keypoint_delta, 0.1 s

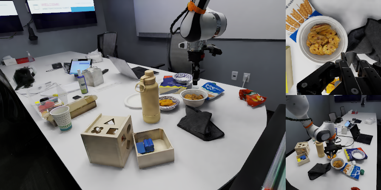R 237 324 782, 1 100 -1, -18 -1 -98, 18. Camera 484, -4 43 90, 99 10 0

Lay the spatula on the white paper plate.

R500501501497500482504501517
